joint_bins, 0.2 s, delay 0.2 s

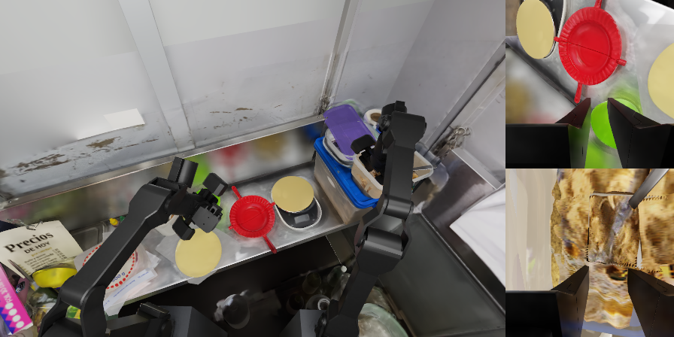R joints -18 118 130 -89 7 47, 396 -384 223, 17 -19 -97, -91 -41 -8, 31. L joints -17 77 68 -53 14 112, 297 94 188, 37 -37 -85, -62 58 -52, 15. Camera -44 -46 814, 62 4 -79, 3 -100 -3

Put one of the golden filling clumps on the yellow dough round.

128 128 128 128 128 128 93 129 128 128 127 129 129 50
